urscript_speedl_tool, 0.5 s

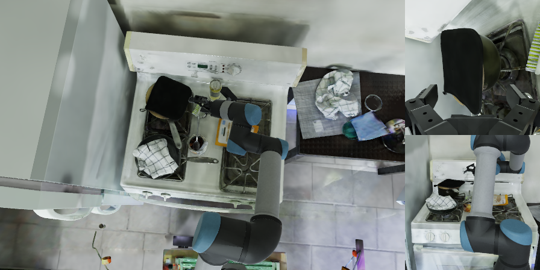R -23 1239 401, -75 58 32, 53 82 -22, 85. Camera 1597, 0 98 21, 100 0 0

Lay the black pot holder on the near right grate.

speedl(in_tool([-0.002, 0.009, 0.056, 0.00, 0.00, 0.00]), a=5)
rq_move(114)
